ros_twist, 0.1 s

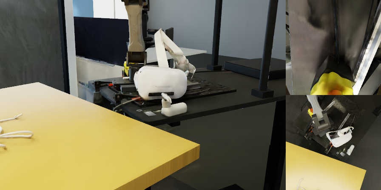R -148 5 115, 1 0 -100, 90 43 1, 37. Camera 1223 -171 347, -95 15 -29, 16 99 0

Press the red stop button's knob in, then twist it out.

twist: {linear: {x: 0.002, y: -0.001, z: -0.039}, angular: {x: 0.00, y: 0.00, z: 0.00}}
gripper: {position: 0.025}
